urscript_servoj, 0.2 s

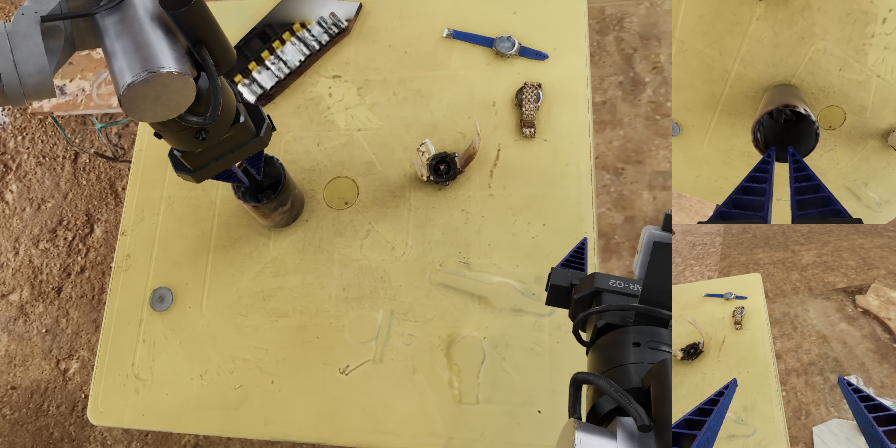R joints 2 -8 2 -120 -14 56 -95, 440 -203 166, 80 16 -57, 18 -98 -2, 103. L joints -70 61 -81 -85 86 64 -3, 389 249 122, 0 0 -100, 77 -64 0, 15. Camera 209 -135 857, 20 32 -93, 40 -89 -22
servoj([0.0282, -0.1482, 0.0387, -2.0941, -0.2458, 0.9710, -1.6636]) # right
rq_move(0) # right
servoj([-1.2216, 1.0661, -1.4085, -1.4863, 1.5007, 1.1245, -0.0481]) # left
rq_move(217) # left

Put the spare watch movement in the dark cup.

servoj([-1.2304, 1.0777, -1.4050, -1.5130, 1.5032, 1.1329, -0.0589]) # left
rq_move(220) # left
